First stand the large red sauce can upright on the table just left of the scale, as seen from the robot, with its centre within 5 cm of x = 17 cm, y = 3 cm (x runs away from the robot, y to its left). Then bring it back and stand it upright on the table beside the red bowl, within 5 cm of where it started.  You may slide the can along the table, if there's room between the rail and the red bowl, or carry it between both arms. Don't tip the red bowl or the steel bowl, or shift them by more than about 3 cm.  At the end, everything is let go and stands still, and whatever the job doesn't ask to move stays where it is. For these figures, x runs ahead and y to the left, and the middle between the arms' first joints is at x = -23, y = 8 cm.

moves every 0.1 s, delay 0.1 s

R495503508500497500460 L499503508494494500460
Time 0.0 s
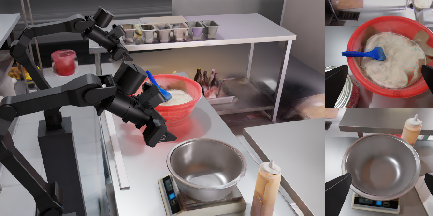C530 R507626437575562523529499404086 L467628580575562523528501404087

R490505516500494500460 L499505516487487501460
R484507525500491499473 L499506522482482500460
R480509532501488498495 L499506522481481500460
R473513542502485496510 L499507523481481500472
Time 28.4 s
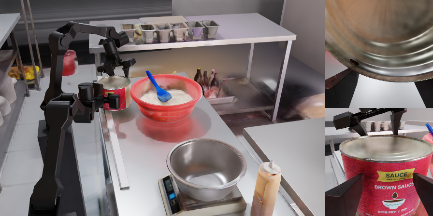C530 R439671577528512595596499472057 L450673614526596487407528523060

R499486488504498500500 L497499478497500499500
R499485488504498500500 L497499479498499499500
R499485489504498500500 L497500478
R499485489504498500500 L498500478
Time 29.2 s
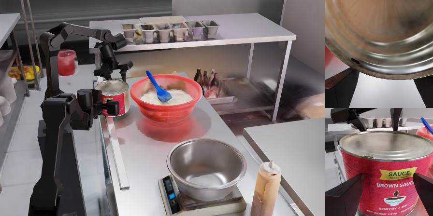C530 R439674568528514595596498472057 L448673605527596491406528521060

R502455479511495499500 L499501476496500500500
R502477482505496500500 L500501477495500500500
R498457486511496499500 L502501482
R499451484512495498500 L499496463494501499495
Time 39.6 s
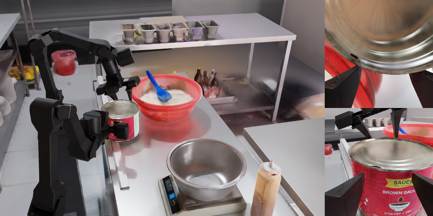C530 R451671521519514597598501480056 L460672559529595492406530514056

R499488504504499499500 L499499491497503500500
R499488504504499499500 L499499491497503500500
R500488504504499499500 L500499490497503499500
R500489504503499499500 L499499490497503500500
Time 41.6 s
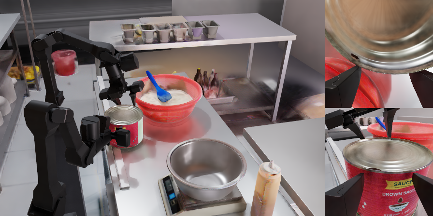C530 R457671511531515594595500469056 L465672548529595492406530515056

R504490496503502499500 L505497479497505500500
R505490496503502499500 L506497480497505500500
R505489495504501498500 L507497479497505500500
R504490495503501498500 L506498479497505500500
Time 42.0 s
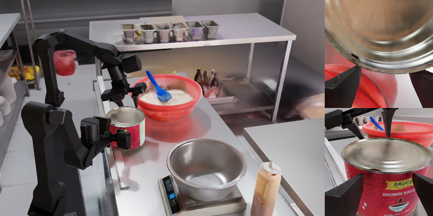C530 R459671507535516592594500465056 L468672544528595492406530517056

R504490496503500499500 L506498480497505499500
R505490495503500499500 L507497479497505500500
R505489496503500498500 L506497480497505500500
R506489497503501498500 L507496479497505499500
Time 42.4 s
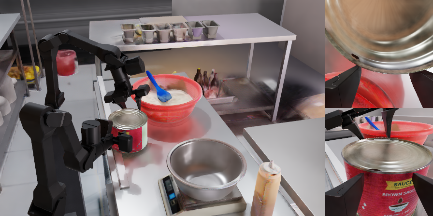C530 R461671503537516592593500463056 L472672540528596491406529519056

R507489497503501498500 L508496478496505499500
R506490498503500498500 L507497480496505499500
R506490497503500498500 L507496480497505499500
R507490496503500498500 L508496479497506500500
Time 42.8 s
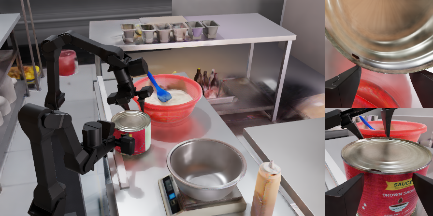C530 R464671500539516591592500461056 L475672537529595490407530521056

R506489497503500498500 L507496479497506500500
R506490498503500498500 L507496480497505500500
R508489497503501498500 L508496479497505500500
R507489498503501498500 L507496481497505500500
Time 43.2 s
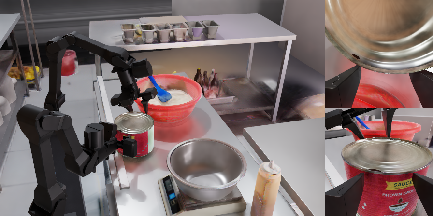C530 R467671497541516590591500458056 L479672533528596490407529524056

R507489499503500498500 L507496480497506499500
R508490498503500498500 L508496480497506499500
R508490498502500498500 L508496480497505499500
R508490498502500498500 L508495480496505499500
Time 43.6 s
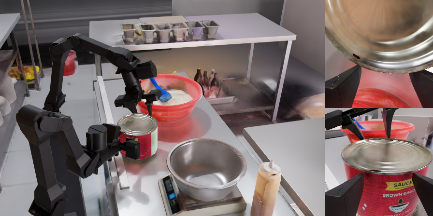C530 R470671495543516589590500456056 L483672530528595489408530526056

R509489499503500498500 L509495479496506500500
R508490500503501498500 L507495480497506500500
R508492500 L508495480497505499500
R509492500502500498500 L509497480497505499500
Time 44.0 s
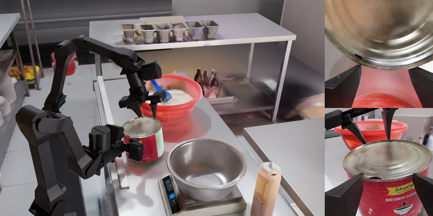C530 R473671493545516588589500454056 L487672528527595488409530528056

R509492500 L507496480497505499500
R508497499501500499500 L507488468493508498500
R511502497500502500500 L512490472496506498500
R510502499 L508499486498503500500
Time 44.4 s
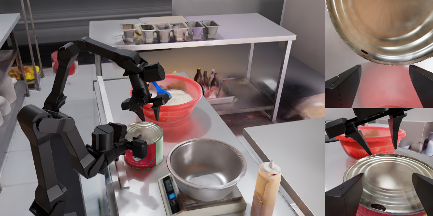C530 R477668493546512588589499454056 L490671518526594479412532534056

R509501499500501500500 L508503493
R510501499500502500500 L509501492500502499500
R510502499 L508502491
R507501501 L503502490
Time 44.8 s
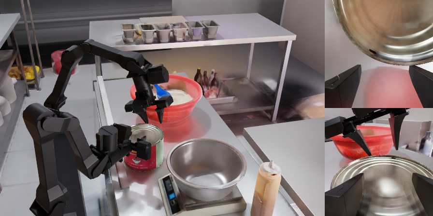C530 R481668493547512587588499452056 L494672517527595481412532535056

R506501502 L502501490
R508502501499501500500 L503502490499502501500
R508504500 L504502488
R507505499499502500500 L503502489
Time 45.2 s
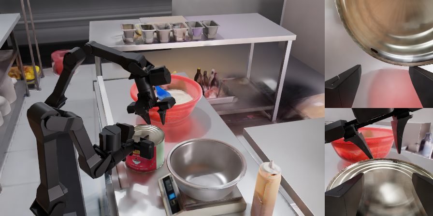C530 R483668493547511588588499453056 L496672515527595482412532536056

R507504500 L501502489
R507505500 L500502488499502500500
R512508500498503500500 L500503488
R510505500 L500503488
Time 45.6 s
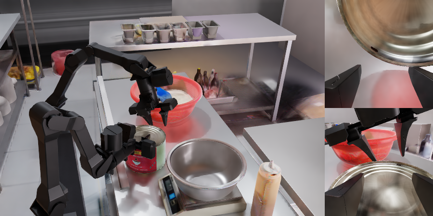C530 R485667494547509588588498453057 L498673514528594482413533537056

R507506500 L498502487499503501500
R506506499 L497503487499503502500
R506506499499502501500 L498504487498502502500
R507506499499503501500 L498503487498502502500
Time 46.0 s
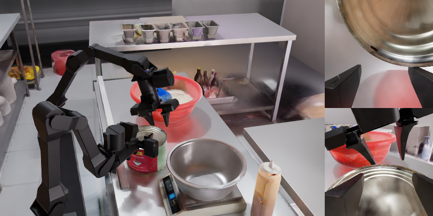C530 R487666494548509587588498452056 L499673513528594483413533537056

R509515499496503502500 L497504488498503502500
R513517499495505502500 L497505488498503502500
R515519500495505502500 L496506488499502502500
R515514501496504501500 L496505489
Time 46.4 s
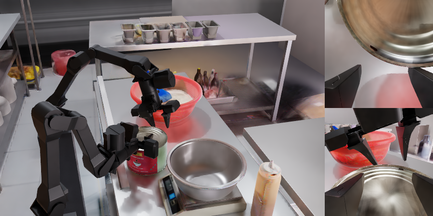C530 R487667494548509587588500452056 L500673511528594482413533538055

R511510503497502501500 L494505490
R512512505497502502500 L493503486499502502500
R503510502497501502500 L491504484497503503500
R504523504494501504500 L491505485497503503500
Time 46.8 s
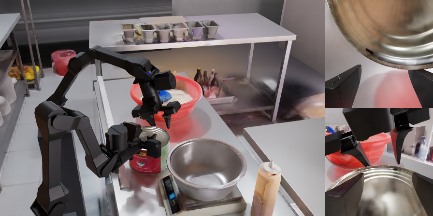C530 R489666493550509586586499449056 L500675512527595486412530537055

R506527509493501505500 L486502474494505503500
R500500500500500500500 L500500500500500500500
R500500500500500500500 L500500500500500500500
R500495504 L504489498
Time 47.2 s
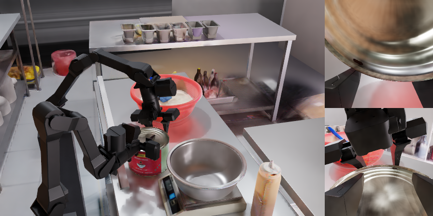C530 R488666492550509586586500450056 L498681511521597486412525539056

R500497502 L503487498
L500496499
hold
hold
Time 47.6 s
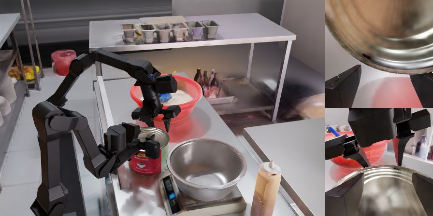C530 R488666493550509586587500450056 L499677511524596485412528538056

R499496496499501501505 L501500502499501500505
R496495492498502502505 L503500506499501500505
R492498488496503503500 L505501510499501500500
R490500486495503503500 L506501513499502500500
R487504482494503504500 L507503511499503501500
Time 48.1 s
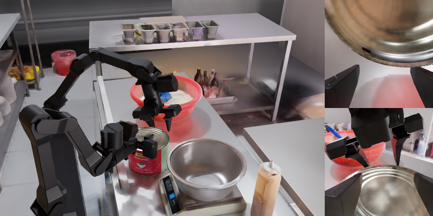C530 R486665489552514584585501447060 L501677513523596482413528539060

R485506478493504505500 L509504509498504500500
R483507477493505505500 L509507507498504500500
R483507477493505505500 L509508504498504500500
R485511479493504505500 L510508503498504500500
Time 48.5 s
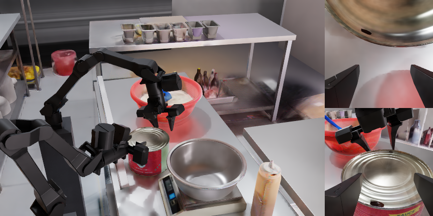C530 R480666481555524580582501443060 L503679516522595479414529543060

R486514481494504505500 L510507502497505500500
R491521490495504503500 L508505501498504500500
R495526497497504502500 L506505502498503501500
R498526501498503502500 L503503501
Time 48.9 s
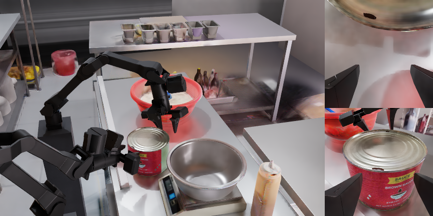C530 R475674475559533574578499438060 L507682516520594474417530547060

R499523502498503502500
R502516504
R504511506
R507505507
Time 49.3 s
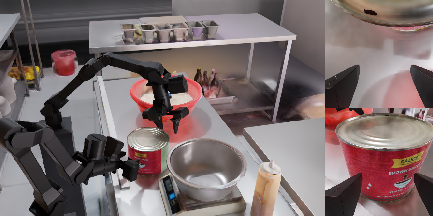C530 R476681476560536571577500436060 L507683517519594473417530547060

R507502507
R508500508501498499500
R509500507502497499500
R509500507502497499500
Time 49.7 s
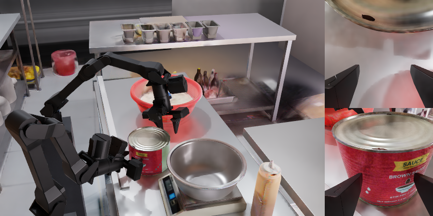C530 R479682479559534574578500438060 L507683517519594473417530547060

R508499507502498498500
R508500507502498498500
R509499507502498498500
R508499506502498499500
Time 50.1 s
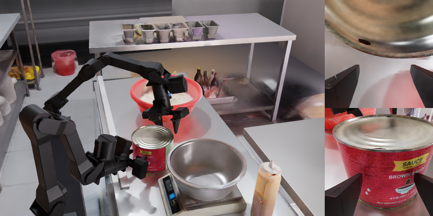C530 R482682482557531576580500440061 L507683517519594473417530547060

R507499505502498499500
R504500503
R502500501
R500500498
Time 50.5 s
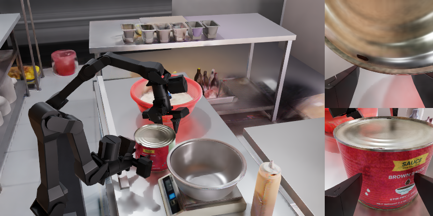C530 R484682483556529578581501441061 L507683517519594473417530547060

R499499496
R498500493501497500500
R498499492502495499500
R498500492502495499500
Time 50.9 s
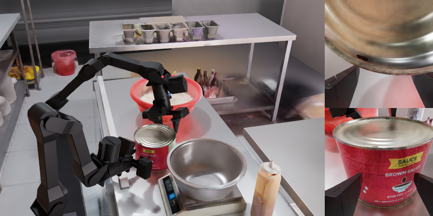C530 R484681481554528580583501444061 L507683517519594473417530547060

R498500495502495498500
R498500497501497499500
hold
hold
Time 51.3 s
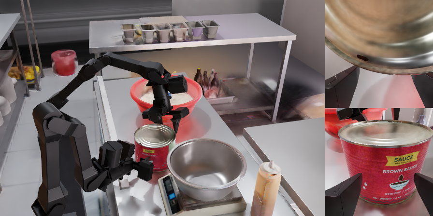C530 R483681479551525582585501447061 L507683517519594473417530547060

hold
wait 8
R501501502 L499500499
R503501505 L498500497
R504500506 L497500496
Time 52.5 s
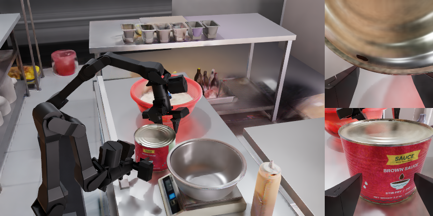C530 R483681480551525582585500447061 L507683517519594473417530547060

R504500505 L497499496
R504500506 L497500496
R504500505 L498500496
R503500504 L498501496
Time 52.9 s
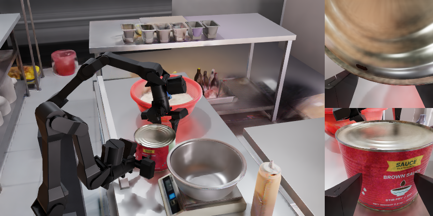C530 R485681483551525582585500447061 L506683515519594473417530547060

R502500504 L498500496
R503499504 L497499494
R503499504 L496500493
R503499504 L496500492
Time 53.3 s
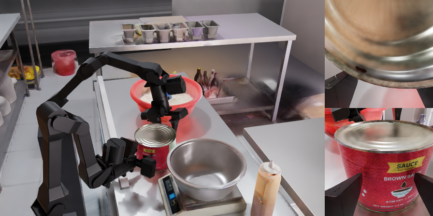C530 R485681483551526582585501447061 L506683516521595476417530547060

R502499504 L495500491
R503499503 L494501490
R502499503 L494500489
R502499502 L494500489
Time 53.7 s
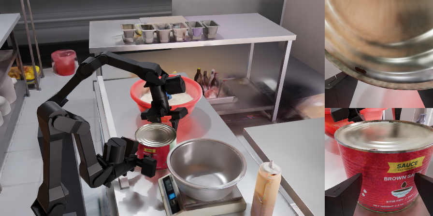C530 R486681484551526582585501447061 L507683517523595477417531546060

R501499503 L494501488
R501499503 L494500488498502501500
R502498502500500500494 L494500488498502501495
R502499501500500500494 L494500487498502501495
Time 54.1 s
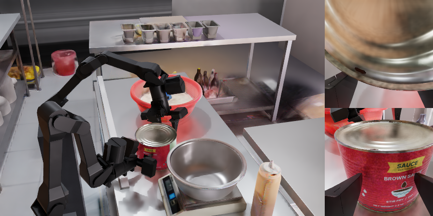C530 R486681484551526582585501447060 L507683517523595478417531546059

R502498502500500499495 L494500487498502501500
R500498500 L494501487498503502500
R500497500 L494501487497503502500
L494500487497503501500
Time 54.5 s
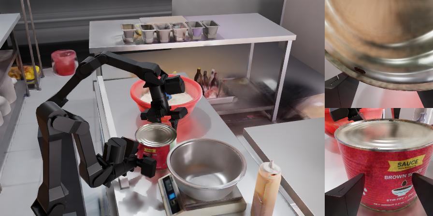C530 R486681483551527582585501447055 L507683516523595478416531546057

R501498501 L495500489498503501500
R502499503 L493501487498503502500
R502498504 L494500487498502501500
R503497504 L493500487498502501500
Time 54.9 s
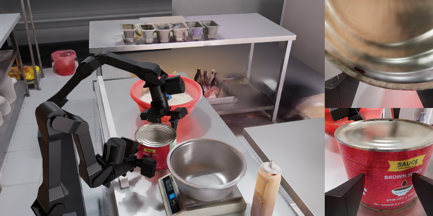C530 R486681483551527582585501447055 L507683516523595478416531545056

R502498503 L494500486498503501500
R502497503 L494500487498503502500
R502497503 L493500486497503502500
R502498502 L493500485497503501500
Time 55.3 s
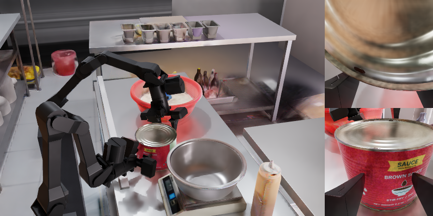C530 R486681484551527582585501447055 L507683517523595479416531545056

R501498501 L493501486498503501500
R501497502 L493500486498503502500
R501498502 L493501486497504502500
R501498502 L494500487497503502500
